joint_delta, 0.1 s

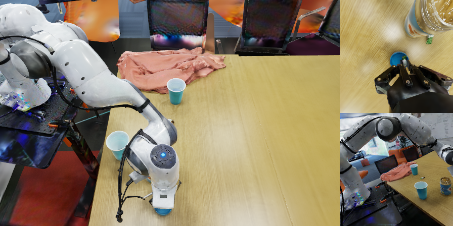R joints -20 68 -9 -69 13 137 6, 657 -327 41, 0 0 -100, 64 77 0, 18. Camera 719 -625 936, -10 62 -78, 99 16 0

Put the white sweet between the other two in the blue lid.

R501503499502499500502482
